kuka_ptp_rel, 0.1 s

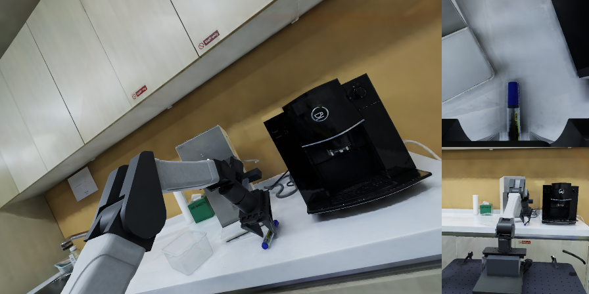R joints -8 146 129 -40 4 3, 578 -86 23, 53 -14 -84, -21 -98 3, 43. Camera 31 -287 293, 93 36 3, 33 -83 -45

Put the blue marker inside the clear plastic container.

PTP_REL {A1 0.00, A2 0.02, A3 -0.15, A4 0.09, A5 -0.03, A6 0.02}
GRIP(42.4)
